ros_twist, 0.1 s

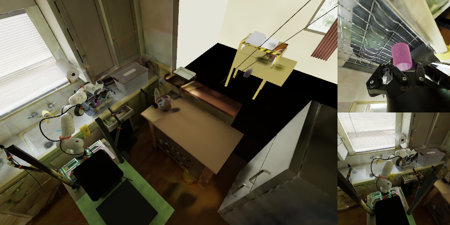R 472 -535 146, 32 29 -90, -66 75 0, 62. Camera -1226 -92 1649, 43 -48 -77, -74 -67 0

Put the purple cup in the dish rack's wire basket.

twist: {linear: {x: 0.001, y: 0.004, z: -0.019}, angular: {x: 0.00, y: 0.00, z: 0.00}}
gripper: {position: 0.021}
